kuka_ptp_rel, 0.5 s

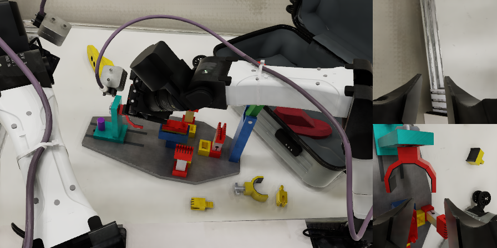R joints 68 121 104 -32 22 -29, 274 160 151, 58 43 -69, 80 -18 57, 41. L joints 23 47 56 -48 5 40, 219 410 239, 75 23 -62, -11 -88 -46, 29. Camera -252 190 710, 63 -15 -76, -8 -99 13

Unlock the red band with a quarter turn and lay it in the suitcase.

R: PTP_REL {A1 -0.10, A2 0.25, A3 0.55, A4 -0.56, A5 -0.35, A6 0.11}
R: GRIP(41.9)
L: GRIP(29.8)
